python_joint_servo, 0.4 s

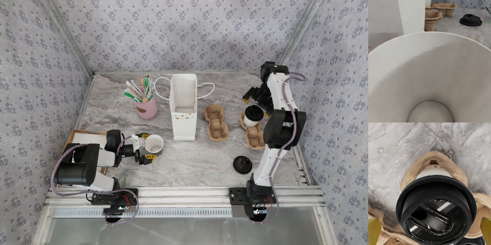R joints -7 114 106 -82 0 36, 377 -351 144, 2 0 -100, -68 -73 -1, 92. L joints -3 85 9 33 69 39, 210 142 65, 23 -94 -25, -97 -24 2, 82. Camera -166 -11 952, 50 1 -87, 0 -100 -1
right.servo_j([-0.130, 1.988, 1.859, -1.424, -0.007, 0.631])
right.gripper.move(0.092)
left.servo_j([-0.054, 1.485, 0.163, 0.581, 1.209, 0.689])
left.gripper.move(0.082)

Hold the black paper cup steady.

right.servo_j([-0.108, 1.782, 1.622, -1.429, -0.006, 0.662])
right.gripper.move(0.093)
left.gripper.move(0.075)
